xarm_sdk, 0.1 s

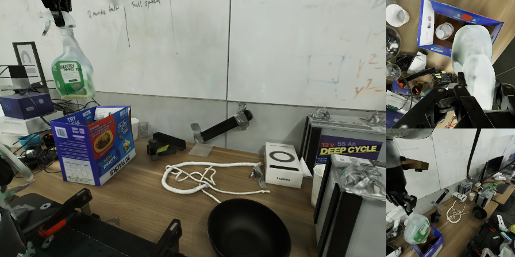R 416 392 531, 9 9 -99, -86 -50 -13, 29. Camera 1 -245 416, 84 42 -34, 44 -90 -3
arm.set_servo_cartesian([415.5, 391.7, 530.8, -172.7, 1.9, -59.4])
arm.set_gripper_position(296)

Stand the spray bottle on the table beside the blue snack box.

arm.set_servo_cartesian([392.1, 368.6, 536.7, -169.6, 0.5, -58.3])
arm.set_gripper_position(2)
